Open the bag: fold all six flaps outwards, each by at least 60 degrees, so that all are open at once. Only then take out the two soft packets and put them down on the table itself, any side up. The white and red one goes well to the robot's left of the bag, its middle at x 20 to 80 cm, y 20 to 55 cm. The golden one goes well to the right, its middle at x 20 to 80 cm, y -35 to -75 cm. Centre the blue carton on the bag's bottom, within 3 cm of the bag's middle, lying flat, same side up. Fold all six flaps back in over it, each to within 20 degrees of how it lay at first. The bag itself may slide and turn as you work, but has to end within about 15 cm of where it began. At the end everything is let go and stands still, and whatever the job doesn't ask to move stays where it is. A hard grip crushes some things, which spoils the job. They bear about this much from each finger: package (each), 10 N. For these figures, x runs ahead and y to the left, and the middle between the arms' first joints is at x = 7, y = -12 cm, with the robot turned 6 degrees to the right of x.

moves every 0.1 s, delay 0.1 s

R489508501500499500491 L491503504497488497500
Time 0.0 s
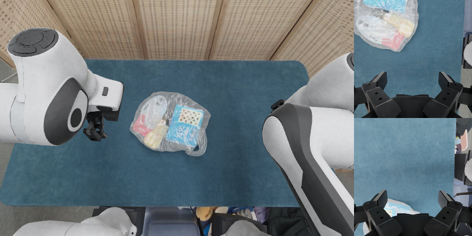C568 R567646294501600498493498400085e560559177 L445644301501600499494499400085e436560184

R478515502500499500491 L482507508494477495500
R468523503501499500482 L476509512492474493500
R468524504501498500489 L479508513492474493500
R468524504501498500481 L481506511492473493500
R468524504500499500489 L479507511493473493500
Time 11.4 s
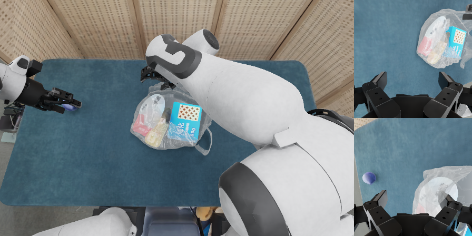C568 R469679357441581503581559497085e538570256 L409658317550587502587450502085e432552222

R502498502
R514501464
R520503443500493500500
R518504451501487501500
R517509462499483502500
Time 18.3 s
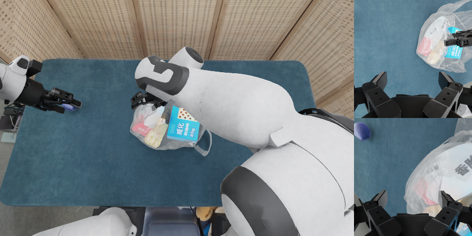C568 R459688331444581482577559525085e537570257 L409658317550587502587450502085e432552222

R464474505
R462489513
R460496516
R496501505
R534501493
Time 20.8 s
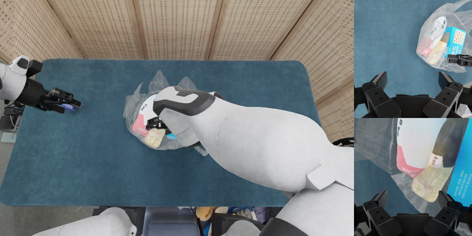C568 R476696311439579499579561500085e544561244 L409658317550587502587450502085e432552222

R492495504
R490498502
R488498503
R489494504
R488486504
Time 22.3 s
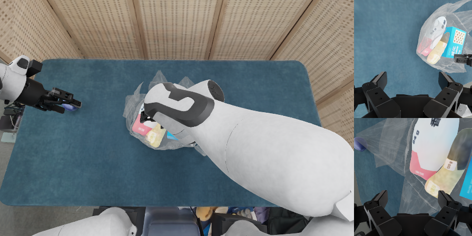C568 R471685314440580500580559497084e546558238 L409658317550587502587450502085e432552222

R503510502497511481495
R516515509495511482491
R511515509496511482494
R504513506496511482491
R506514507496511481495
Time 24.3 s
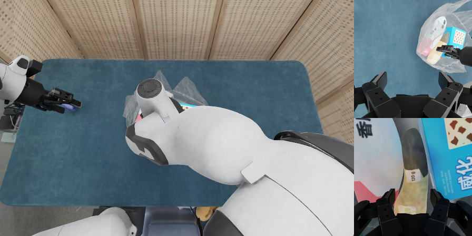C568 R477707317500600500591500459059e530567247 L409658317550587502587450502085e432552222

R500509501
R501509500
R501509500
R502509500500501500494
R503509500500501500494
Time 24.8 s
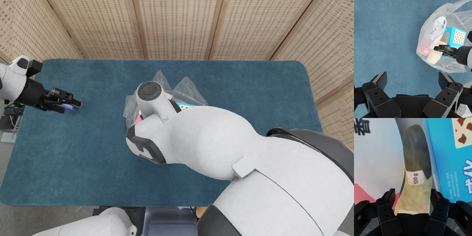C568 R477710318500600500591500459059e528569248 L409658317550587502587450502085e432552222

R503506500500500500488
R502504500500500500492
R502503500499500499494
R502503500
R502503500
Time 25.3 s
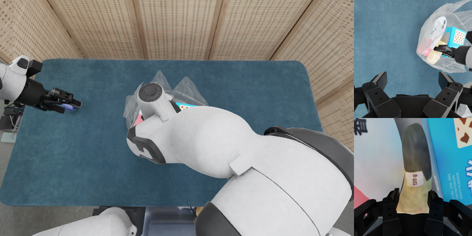C568 R477711318500600500591500458046e528570249 L409658317550587502587450502085e432552222

R502502500
R502502500
R501502500
R501502500
R501502500
R502502500
R501502500
R501502500
R501502500
R501502500
R501502500
R502502500
R502502500
R503495501
R504487503
R505464506
R504445507
R504435506
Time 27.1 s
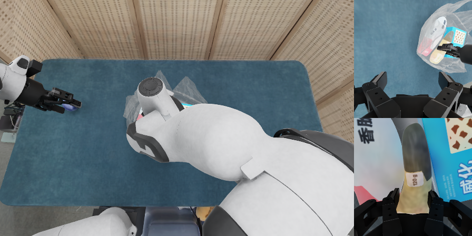C568 R478703320500600500591500458046e531567247 L409658317550587502587450502085e432552222

R505438506
R504450506
R503456506
R502477502
R502493501
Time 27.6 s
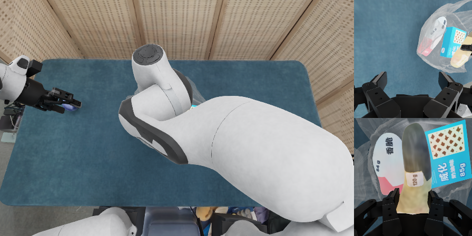C568 R479676323500600499591500458046e541559237 L409658317550587502587450502085e432552222

R501503499
hold
R500497501
R500497500
hold
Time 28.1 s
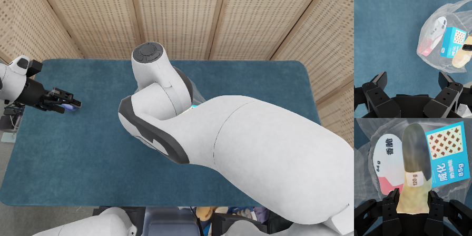C568 R480676323500600499591500458046e542558237 L409658317550587502587450502085e432552222

hold
hold
R513488500 L513502504500503503500
R526477500 L526503507501505506500
R542464500 L537505511502506508500
R548462499 L535505509502506508500
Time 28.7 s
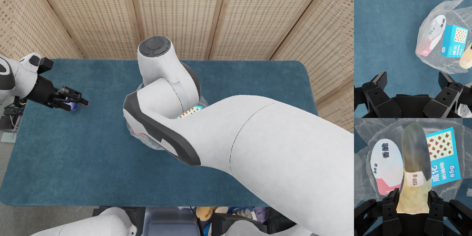C568 R487669323501600500591499458046e547556233 L416659320546589500589454497085e434552222

R552469499 L532505508502506507500
R556475499 L533505510502506508500
R559487499 L534505510502506508500
R561494499 L534505510501507508500
R561500499 L533505510502507507500
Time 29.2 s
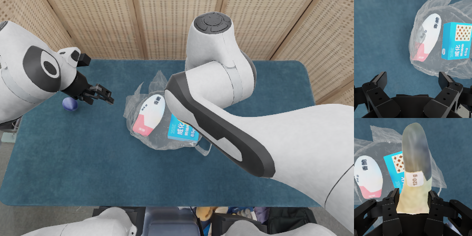C568 R515655324501600499591499458046e561552221 L434661325533594498593467484085e437551220

R561501499 L533506511502506507500
R560502500 L533507511502506508500
R560505500 L534507510501506508500
R558516500 L533510507502507508500
R555525500 L531515503502507508500
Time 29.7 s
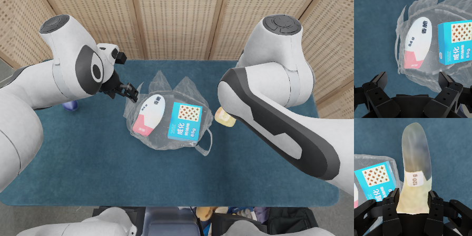C568 R544656324501600499591499458046e568552215 L450664330521598497594479473085e440552223

R546539501 L528521496502507509500
R539547502 L526524492502507508500
R530555503 L521527491502507508500
R526557502 L518530491503507508500
R523557502 L511534495502505506500
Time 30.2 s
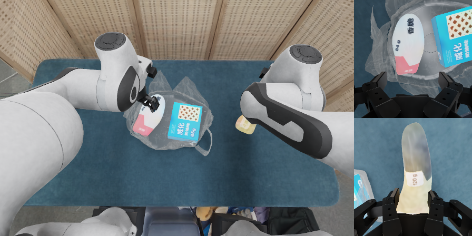C568 R569679324501600499591499458046e567553225 L466676327505600498591495458085e443552229

R522558502 L505536498501503504500
R514558503 L493537505
R506558503 L489535508
R499541503 L487532509
R500524503 L487530508
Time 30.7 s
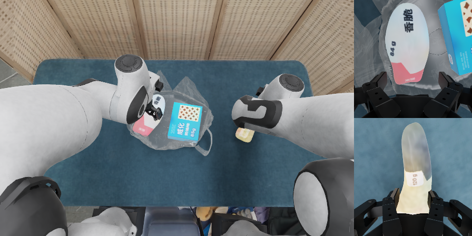C568 R577706324501600499591499458046e559560247 L466692327500600499589500455085e443554241

R502505503 L493517505
R501502501 L498506503
R500502501 L501497501
hold
R501502500
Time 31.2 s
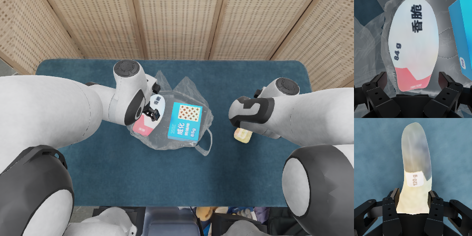C568 R576712325500600499591499458046e558563252 L463699329500600500589500454085e442557248

R501502500
hold
hold
R501504500501500500525 L502515500
R501506500501500500525 L505530500
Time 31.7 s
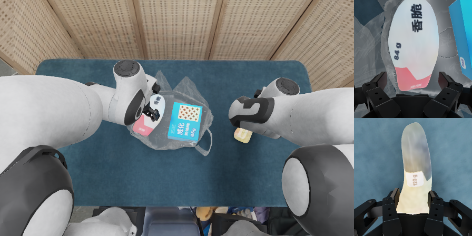C568 R576712325500600499591500458047e558563252 L463700329500600499589500455085e442557249

R501501500500500500523 L505532501
R500493500500500500515 L502521502
R500479501500500500507 L503504501
R500473498 L508502498
R500469497 L511502496
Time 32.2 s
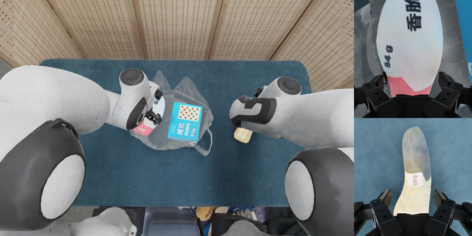C568 R577708326500600500591500458071e558562250 L465710328500600499589500455085e443560257

R501471497 L509501497
R501483498 L504501499
R500486498 L501501502
R500487498 L498500505
R500482499 L497500506
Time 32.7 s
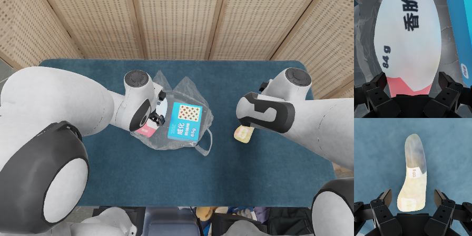C568 R576698325500600500591500458071e562557241 L467710328500600499589500455085e444561257

R501487498 L498501505
R501492498 L500505502
R500493499 L500507501
R500490499 L500508501
R501490499 L500507502
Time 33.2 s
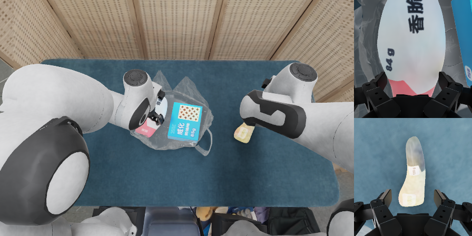C568 R576692325500600500591500458071e564555236 L466711329500600499589500455085e443561259

R501492498 L501506502
R500492499 L501507502
R500493499 L501506501
R500496499 L501503501
R501499498
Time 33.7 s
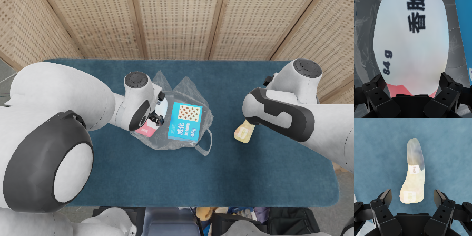C568 R576689326500600500591500458071e565554233 L467714329500600499589500455085e444563261

hold
hold
hold
hold
L500499501501499500492
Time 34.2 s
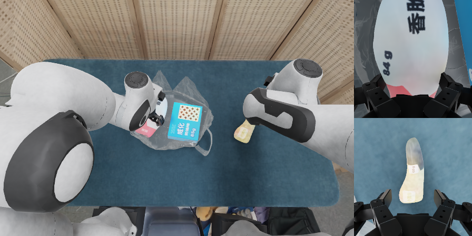C568 R577688325500600500591500458071e565554233 L467714329500600499589500455085e444563261

L500497500501499500492
L504491496500500500494
L507487492
L508466493
L506449494
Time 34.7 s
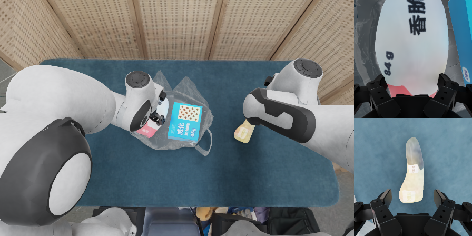C568 R577688325500600500591500458071e565554233 L468711328500600500589500455077e444561259

L504438495
L504439494
L504452495
L504459496
L503479497
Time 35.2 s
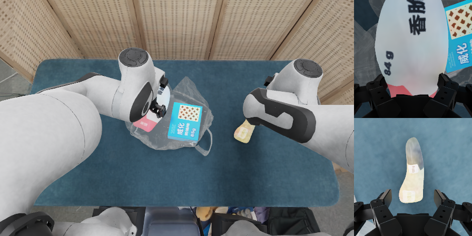C568 R577688325500600500591500458071e565554233 L470683326499600500589501455077e444553234

L502494498
L500503499
L500502500
hold
hold
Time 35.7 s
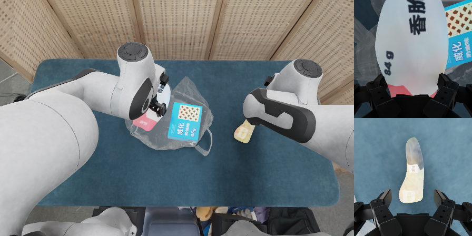C568 R577688325500600500591500458071e565554233 L471678326499600500589500455077e444552229

hold
hold
R489489500500498500491 L486494498
R478478500500497500491 L471489495
R467467499500496501481 L451483491
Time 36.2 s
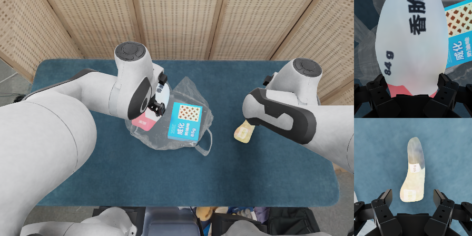C568 R576688325501600500591499459069e565554232 L470678326500600500589500455077e444552229

R467465499500495500488 L446481489
R467466499500495500478 L443486489
R465466500500495500487 L443490490
R465466499499495500475 L442497490
R465467500499495499484 L441499490
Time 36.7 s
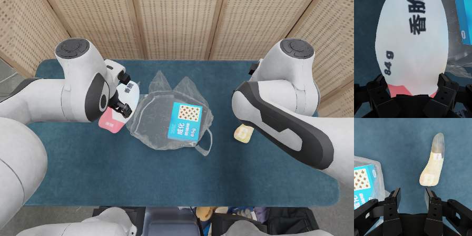C568 R558670324499600500595501468041e568552219 L442670320500600500589500455077e441552215

R460476502500495500476 L442504489
R455486504500495500483 L442507489
R453503506500495500485 L446518491
R453513509499495500494 L449528493
R457524511500494500489 L457542495
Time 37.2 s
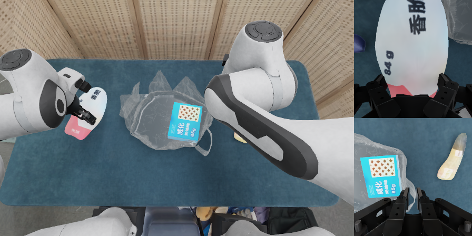C568 R534660325500600500598500478011e565552218 L410674314500600500590500455077e437552216

R460527511500494501494 L463548496
R477536506500497501494 L469552496
R494545503 L471553497
R509551501 L483554499
R511549500 L493554501
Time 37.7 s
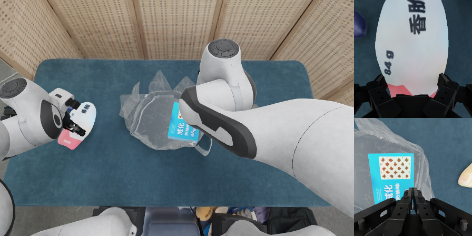C568 R522678327501600499599499484002e556554231 L393699310500600499589500455077e430554237

R510542500 L500539503
R510537500 L500523503
R504521501 L499506502
R500508500 L499502500
R497498501
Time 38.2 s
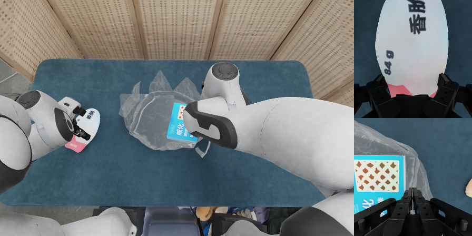C568 R527696326500600500599500484002e551558241 L392713311500600500589500455077e425559253

hold
hold
hold
hold
hold
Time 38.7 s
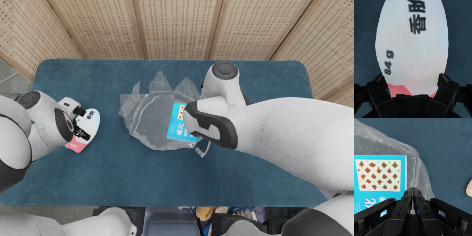C568 R527695326500600500599500484002e551558240 L392713311500600500589500455077e425559253

R498514499 L500501500500500500508
R496527497500502500498 L500502500500500500508
R497531497 L495497490500500500506
R499523500 L489492479
R500508501 L490481480
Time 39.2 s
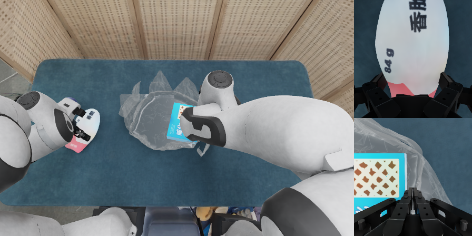C568 R526705325500600499598500482002e547561246 L391713309500600500589500455085e425559252

R500503501 L496473489
R494502501500500500515 L502470499
R491501502500500500515 L502471498
R488501502500500500531 L505472504498499497491
R488502501500500500522 L510471512497499494491
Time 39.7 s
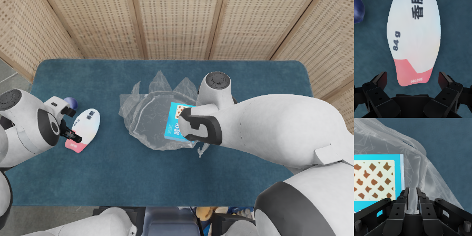C568 R524707326500600500598500482013e546562248 L389702305500600500589500455085e428554238

R489503501500500500533 L514473520496498492483
R489504502500500500524 L515475522496498492490
R490505502500501500534 L516481524495498491481
R489506502500501500525 L517486527495498491489
R493502501500500499517 L518495530495498491481
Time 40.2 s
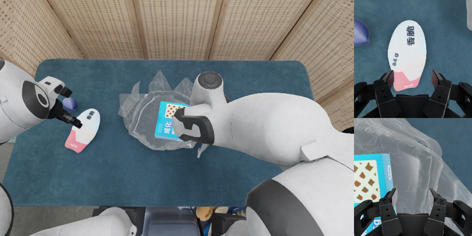C568 R518708327499600500598501482057e544563249 L396688316515599494590484459058e430554236

R498499500500500499509 L518500530496498491489
R503475499500500500484 L518502530496498491481
R505454499500500500484 L517502531496498492490
R507440497500500500467 L518502531495498492479
R510445495499500499475 L518501531495498491489
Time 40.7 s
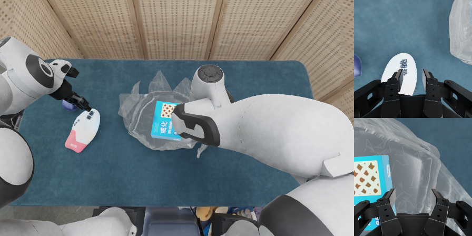C568 R518697328499600501598501483055e548560243 L405688333530595489587468463033e428559251

R512452495499500499463 L517502530495498491479
R512451496499501499472 L517502530496498492489
R510456497500501499468 L517503529496498492480
R509465497500500499477 L517502528496498492489
R505485498500500499486 L508501515497499495490
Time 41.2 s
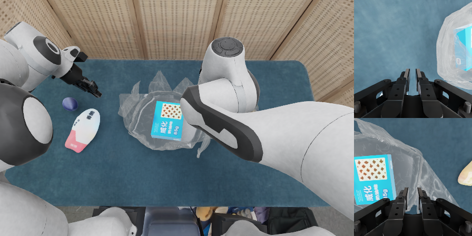C568 R522672326499600500598501482011e558553228 L415690349545588484582453469007e425566265

R503496499499500499495 L501499504
R501502499 L498497497
L499498497
L500500497
L500500498
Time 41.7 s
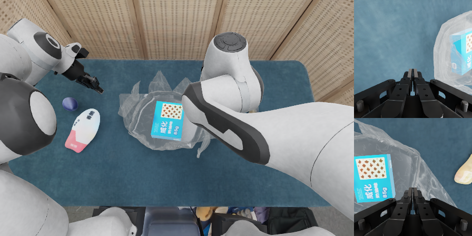C568 R523670326500600500598500482002e559553226 L416690352548586484581450470002e424569269

hold
hold
hold
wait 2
R509494491502502507498 L504515496
R517489482504504514498 L508530493499500498498
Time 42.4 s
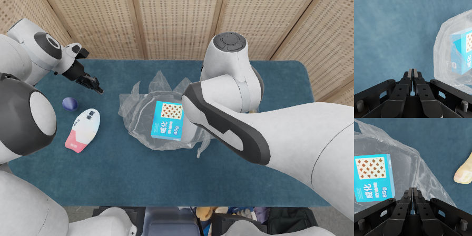C568 R523669326499600500598501482002e561553224 L416690351547586483581450470002e425569269

R526485473506504520498 L523536488
R526486471506504520498 L534528487500499498498
R523488474506504520498 L538498486
R523488475507504520498 L533477487
R525493476506504519498 L527463489
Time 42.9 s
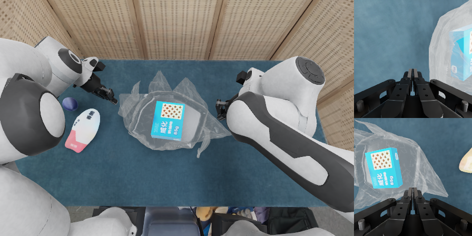C568 R536662313467594509590535475002e576553203 L430699345549585481580447471002e428569269

R526498477506504518498 L526463489
R534516480503502510498 L531472487
R540530481501501503498 L535477486
R543541484 L540488483501500503498
R541542488500500500498 L542496484503500505498
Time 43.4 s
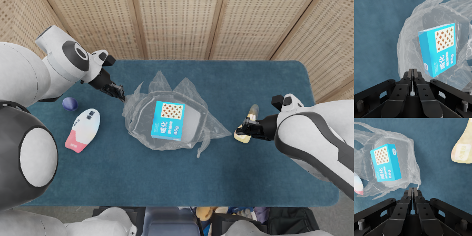C568 R553668302449585515580553473002e586558190 L446683338549585482580448471002e434559255

R520543496 L542509484504500509498
R498544504499500500498 L540515485504499511498
R473539513 L533523487505499512498
R468535516 L527527489505500511498
R468508517 L518531492505500510498
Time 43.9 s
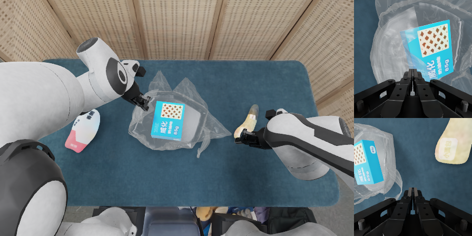C568 R554689301449585513580553472002e586555208 L467689331533593487588464468002e441556247

R472489515502500499498e490498505 L516532495504499509498
R472471513e499499482 L499496498502496503498
R472469511502501500498 L483458500500493497498
R467474511 L461441498499492494514
R465479514 L453455491498493494512
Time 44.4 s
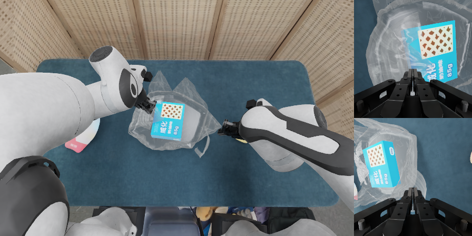C568 R538683307449585515580553474002e583554212 L469690330527596493592472472002e442555244

R461489515500500497498 L450477490498493495525
R459495517500500495498 L448477492499493494516
R459505517498501492498 L447473491500493494530
R460510517497501491498 L447475490499493494521
R463518517497501490498 L447477491499494495528
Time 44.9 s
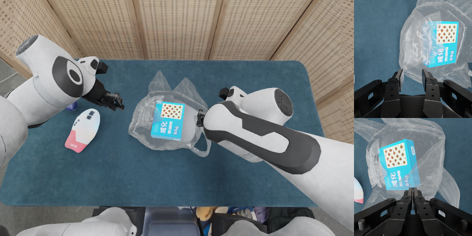C568 R516678314455588514584547473002e571553219 L440671324539592496591461487036e436552227

R465523516497501490498 L447477492499494495518
R473528514497501491498 L448478492499493495530
R477529512498500492498 L448478491499493494523
R483529510498500493498 L455482493499495495525
R484530508498501493498 L461485495499496496516
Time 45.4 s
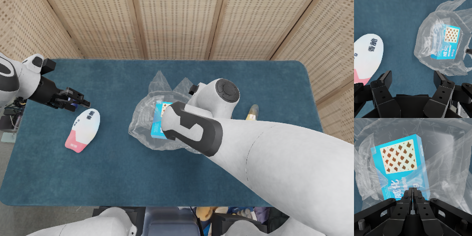C568 R501689319469595509590532471002e549555232 L415660319547588500588453499069e433552222

R489499508499501496498 L481494499499498498511
R494468509 L494498501500499499506
R499454507 L503501501
R502467503 L501501502
R500492502
